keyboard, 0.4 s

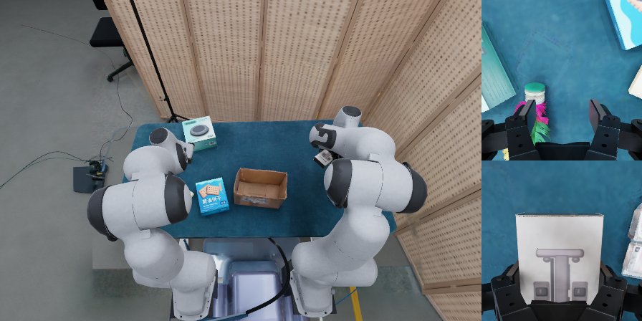R 407 1036 631, 0 100 -1, 61 0 -80, 64. L -294 1033 612, 5 97 25, -14 25 -96, 52. Camera 1190, -1 86 51, 100 2 0

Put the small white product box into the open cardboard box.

R> a41 r7 s18 q5 x40 L> a12 f32 w33 i2 e2 x1
